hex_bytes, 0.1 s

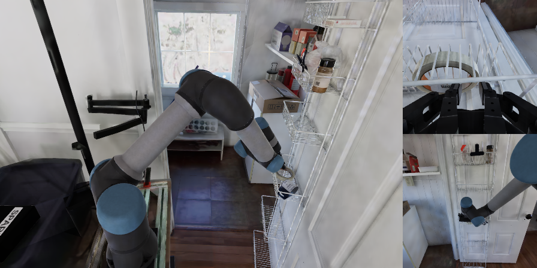R 433 698 843, 57 82 -1, 14 -9 99, 27. Camera 672, 1 53 85, 100 -2 0

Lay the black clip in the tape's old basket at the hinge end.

7D88047638247FB7F8AE5
